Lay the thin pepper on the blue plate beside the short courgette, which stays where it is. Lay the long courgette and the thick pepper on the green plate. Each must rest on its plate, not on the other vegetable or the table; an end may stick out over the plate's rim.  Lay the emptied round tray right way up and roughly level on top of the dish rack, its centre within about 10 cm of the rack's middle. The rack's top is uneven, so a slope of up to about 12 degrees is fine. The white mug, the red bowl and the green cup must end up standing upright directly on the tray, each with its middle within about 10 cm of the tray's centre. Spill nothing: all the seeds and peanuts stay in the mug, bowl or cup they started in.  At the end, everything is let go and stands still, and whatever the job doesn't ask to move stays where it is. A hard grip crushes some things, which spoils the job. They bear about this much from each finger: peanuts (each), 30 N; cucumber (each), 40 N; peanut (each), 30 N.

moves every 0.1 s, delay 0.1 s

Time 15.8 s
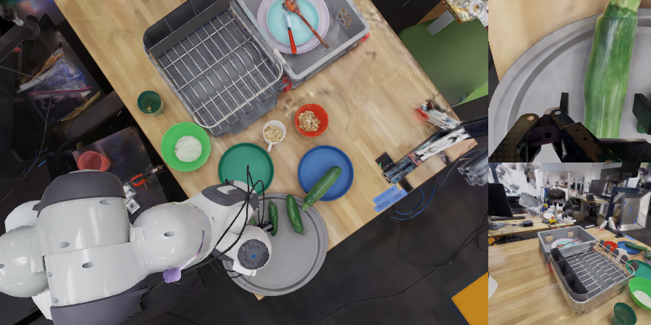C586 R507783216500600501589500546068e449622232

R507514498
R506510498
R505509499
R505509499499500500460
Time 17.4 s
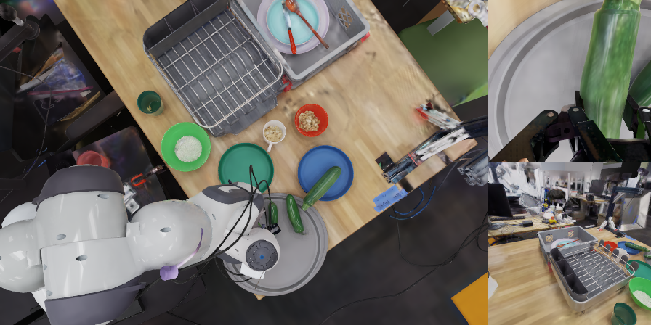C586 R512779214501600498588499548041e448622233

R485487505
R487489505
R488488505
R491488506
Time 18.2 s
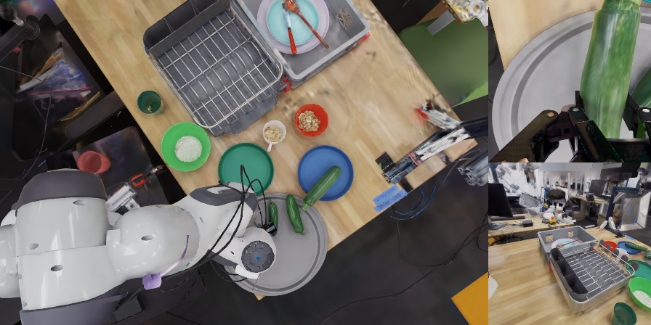C586 R508775215500600500589500546041e443618232

R502502498
R502503499
R502503499
R502503499
R502503499
R502503499
R502503499
R502503499
R503502499
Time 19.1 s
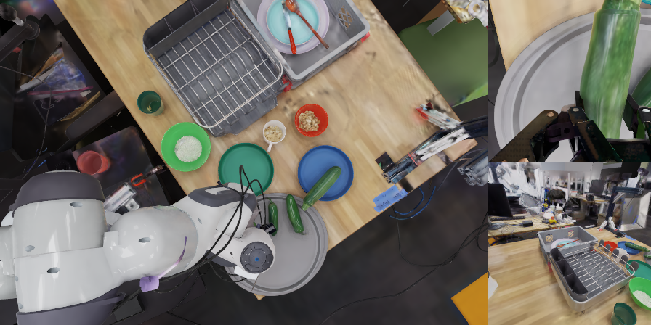C586 R508774215499600500589500546041e442618231

R503502499
R503501500
hold
hold
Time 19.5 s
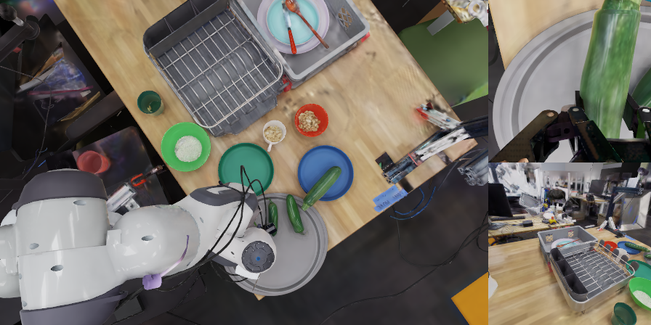C586 R508775215499600500589501546041e443618232

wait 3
R500493504
R500486507500499500490
R500476523501496500490
R498467539502493501490
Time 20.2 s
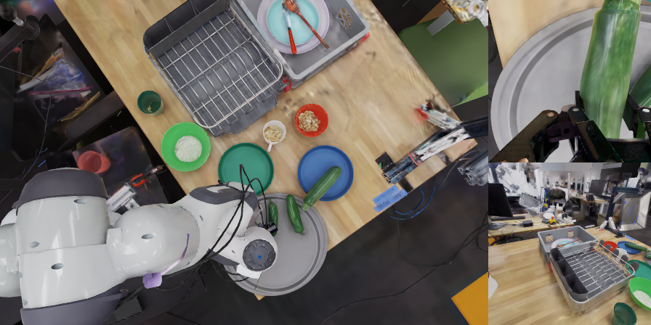C586 R509774216499600499588501547041e442618232

R496466558504489502490
R493468570505485502490
R491478575505483503490
R489487575505482503490
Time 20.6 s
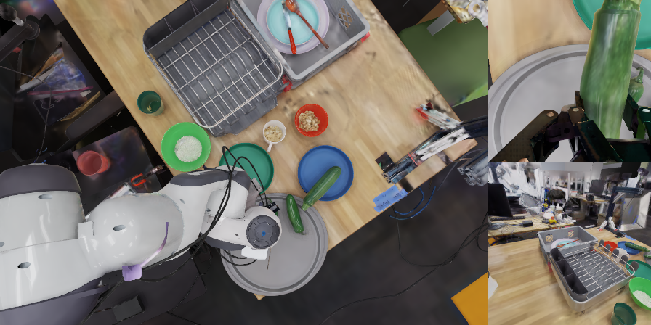C586 R510767232498600500582501558041e436615234

R489498574504482503490
R489506572504482503490
R490517569503482503490
R491528566503483504490
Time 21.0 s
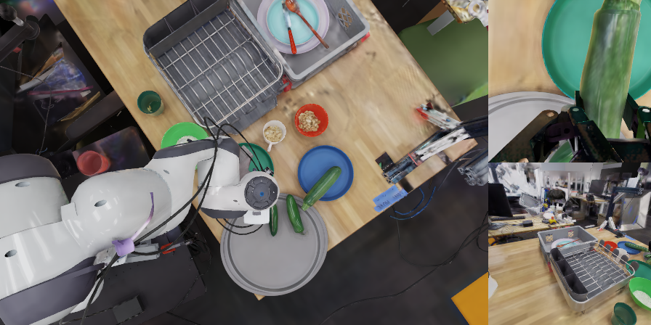C586 R506766255496600504570500571041e434615238

R494537551503487503490
R496544538502491503490
R501543520502494502490
R505539509502497500490
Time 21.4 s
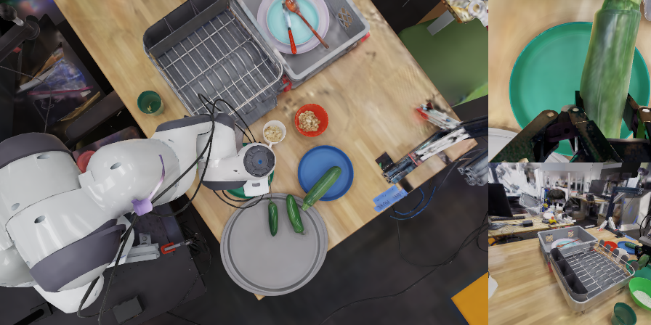C586 R502775271492600504561501579041e438620246

R507530502
R507522500
R506512500
R505505502
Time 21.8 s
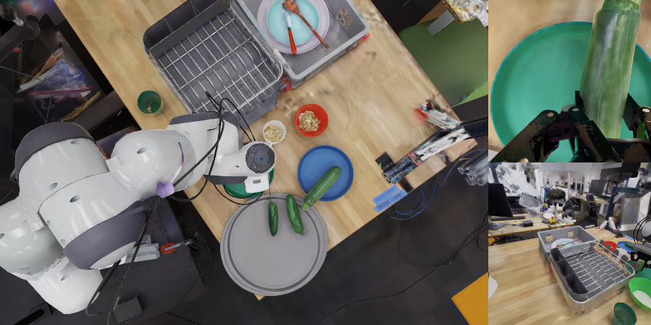C586 R503784272491600504560502580041e443626250

R505501502502498499490
R504500502502498499490
R503500502
hold
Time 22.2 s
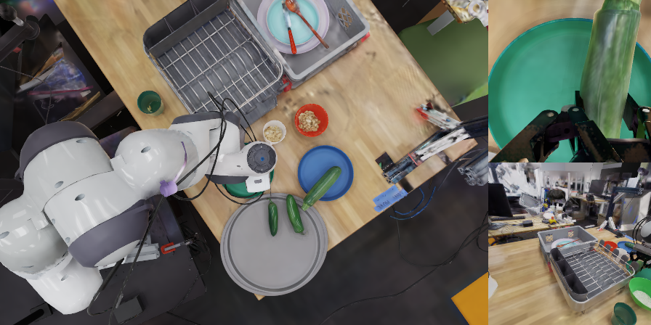C586 R504785272491600504560502580041e444627251

R501501500502499499514
R501502500501500499511
R501501500501500499511
R500501500500500500505
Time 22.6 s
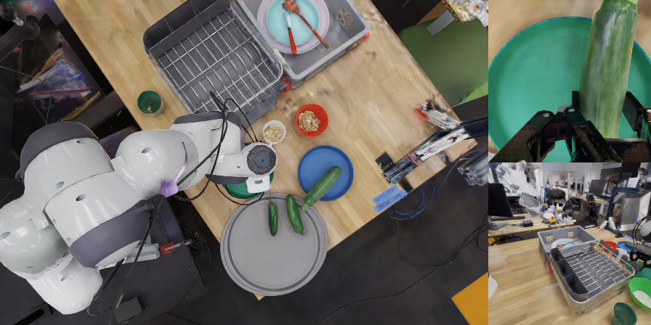C586 R504785273492600506559500581050e444627251

hold
R499501499
R499501499
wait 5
R500491499
R501481499
R504466495500501500500
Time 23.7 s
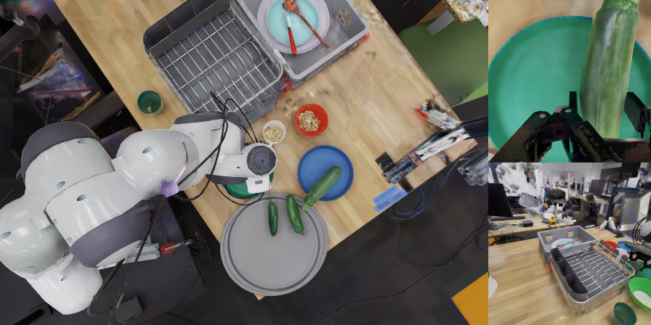C586 R504785272492600506559500581052e444627250

R506451491499502500500
R510444477496511499500
R512443464494520498500
R513452451491529497500
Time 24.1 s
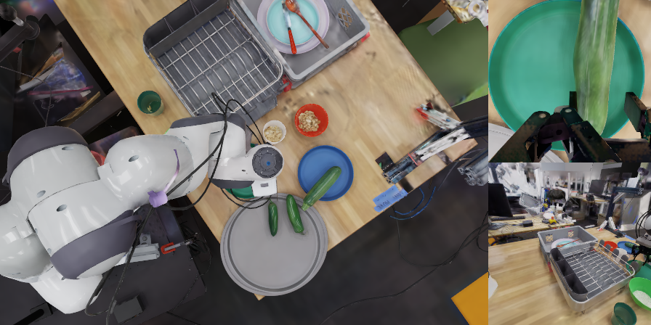C586 R510775269495600505563499578052e441623247

R512462444490534497500
R512474441489537497500
R513484440488538497500
R513494441488539496500
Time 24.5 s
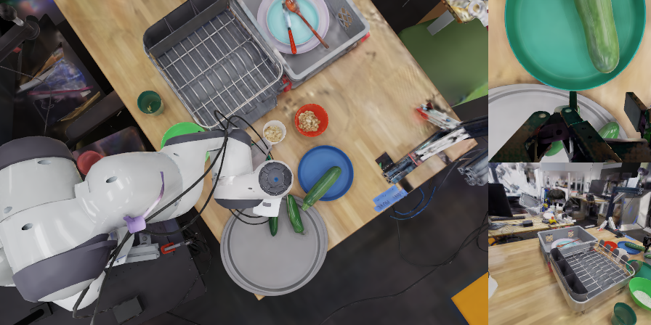C586 R518765252501600496585501553052e436618243

R514503441487539496500
R513515445487535496500
R513523449488531497500
R512526462490521498500
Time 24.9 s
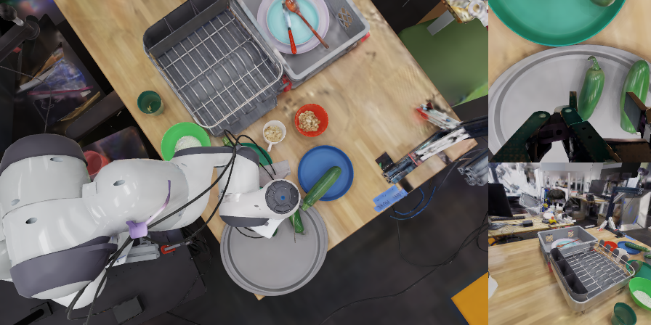C586 R522765235501599487598501518052e438620245

R511526474493514498500
R510519486496508498500
R508511495498505498500
R506504500499504498500
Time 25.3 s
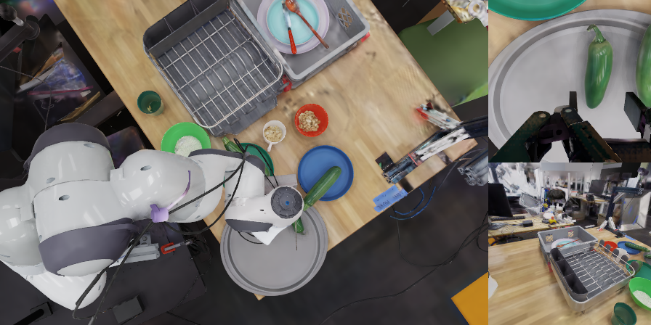C586 R524772226499598480600502506052e443625250

R505500503500503498500
R504499503500503498500
R503499503500503498500
R502499503
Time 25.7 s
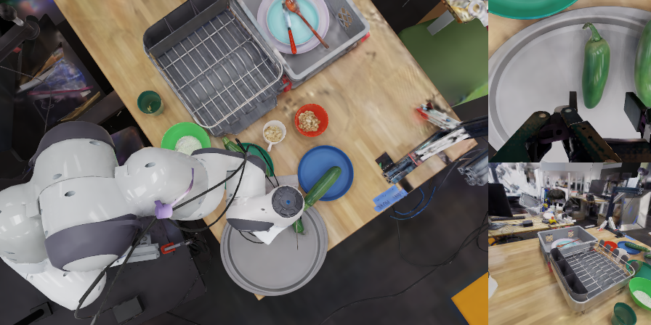C586 R525773226500598479600501504052e444626250

R501500502
hold
hold
hold
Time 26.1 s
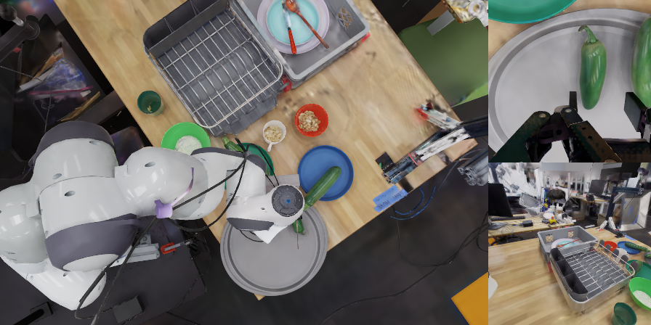C586 R525773226501598479600500502052e444627251

hold
R499506499
R499513497500499501500
R499525494
R499536491500497501500
R501536489500497501500
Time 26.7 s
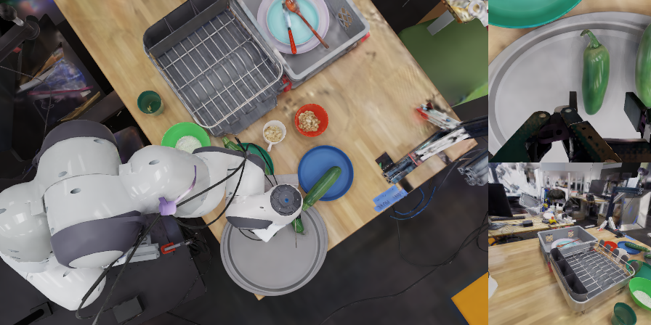C586 R525776227501598479600500501052e445628251

R503533488500497501500
R504525491500497501500
R505517494500497501500
R505509497501497500500
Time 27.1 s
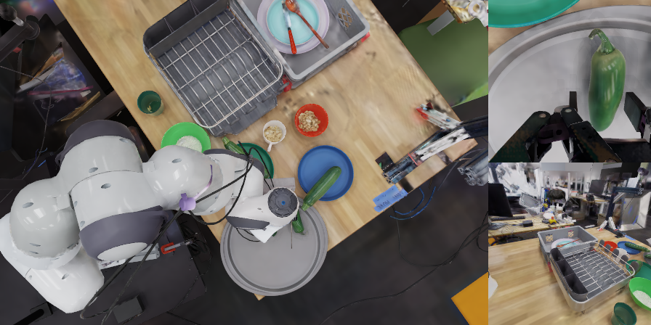C586 R524786224500598478600500501052e451634252

R504504498501497500500
R503501498501497501500
R502500498501497501500
R502500498502497501460
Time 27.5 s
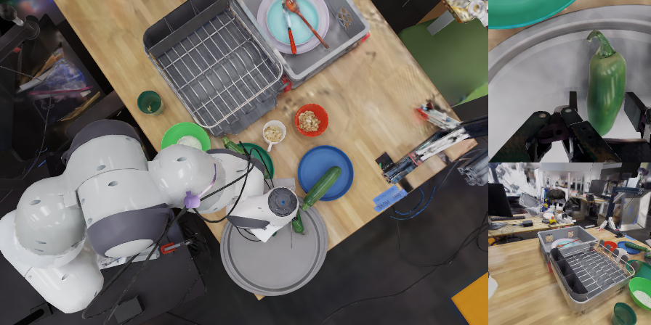C586 R525788224501597478600499501052e452636253

R501501498501497501460
R501501498501497501460
R501500499501498501461
R500494500501499500470
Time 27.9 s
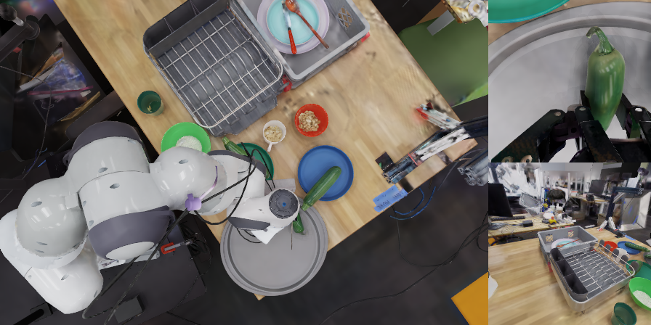C586 R525788223501598478600500504031e453636252

R500488501501500500470
R499476501500500500470
R498464501
R496460501
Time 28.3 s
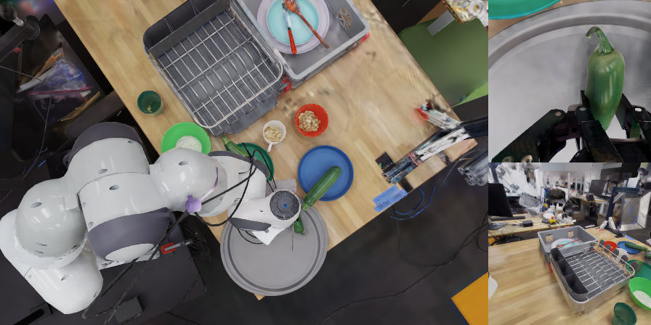C586 R527786223502598479600499504030e452635252

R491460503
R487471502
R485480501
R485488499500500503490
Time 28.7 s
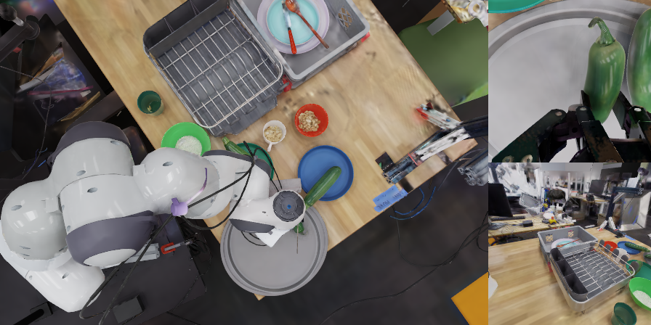C586 R529778223503598480600498505026e448631251

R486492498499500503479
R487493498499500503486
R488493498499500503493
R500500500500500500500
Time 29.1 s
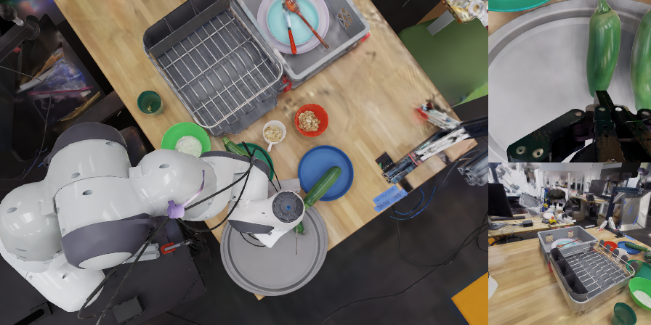C586 R527777223502598480600499505001e447629250

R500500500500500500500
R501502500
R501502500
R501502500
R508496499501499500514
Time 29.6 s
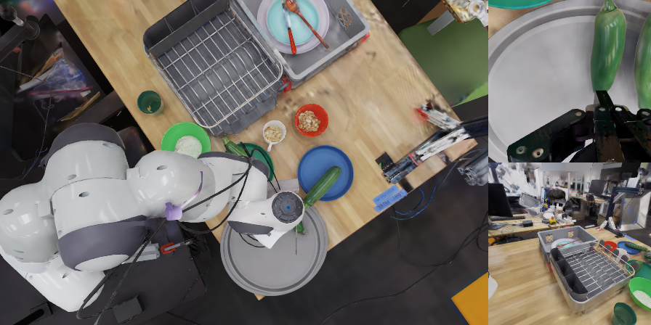C586 R526776223502598479600500506001e447629250

R514490498502497500508
R527480497508489502540
R538471496513482503533
R545477496515479504540
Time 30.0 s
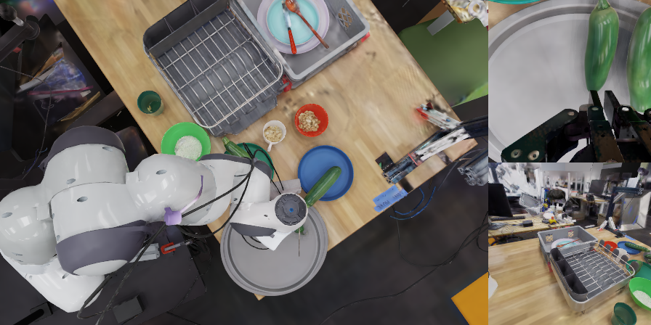C586 R529774223502598482599500512016e448628247

R548487497516479504536
R538504500513484503527
R529519505510488502518
R518524508506493501509
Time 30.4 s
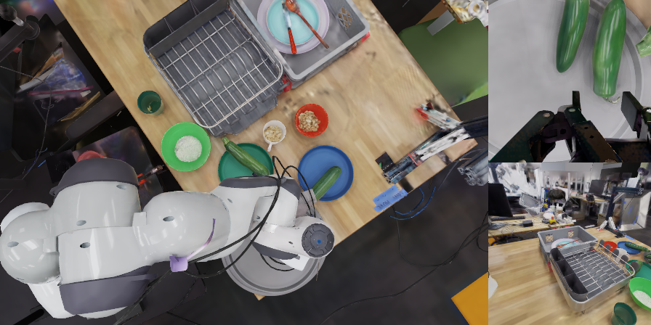C586 R540767220501600495595501531051e452626236

R512524509504496501500
R509520508
R509515506
R509512504
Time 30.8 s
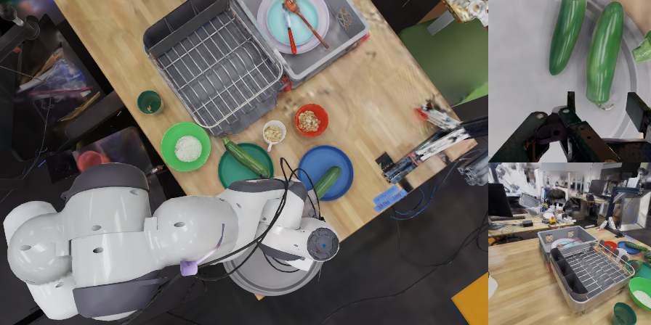C586 R542770221500600498594501535056e455628235

R508511503
R507510502
R504509501
R502505501
